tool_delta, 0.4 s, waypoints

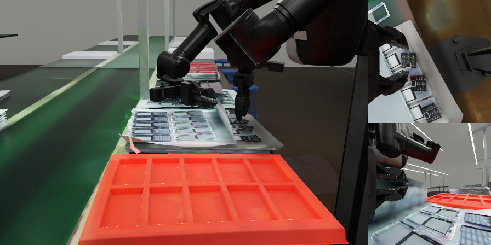R 100 270 1140, 54 -2 -84, 3 100 0, 11. L 207 356 1239, 0 100 1, -39 0 -92, 63. Camera 397, 0 29 96, 100 -1 0

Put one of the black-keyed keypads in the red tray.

R500500500500500500489 L501500509500500501497
